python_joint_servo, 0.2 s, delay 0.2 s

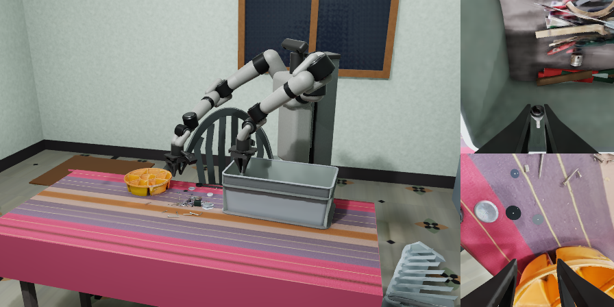R joints -53 21 -64 -75 -27 18 -71, 524 -56 91, 5 0 -100, 89 45 5, 37. L joints -94 62 -109 -116 -6 5 -52, 311 195 173, 1 1 -100, -78 62 0, 12. Camera 900 1706 835, -31 -89 -34, -94 33 0
right.servo_j([-0.931, 0.365, -1.113, -1.316, -0.474, 0.309, -1.242])
right.gripper.move(0.037)
left.servo_j([-1.644, 1.077, -1.910, -2.017, -0.097, 0.095, -0.905])
left.gripper.move(0.012)

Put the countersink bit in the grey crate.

right.servo_j([-0.918, 0.284, -1.170, -1.329, -0.511, 0.264, -1.255])
right.gripper.move(0.038)
left.servo_j([-1.550, 1.079, -1.980, -1.997, -0.180, 0.119, -0.794])
left.gripper.move(0.000)
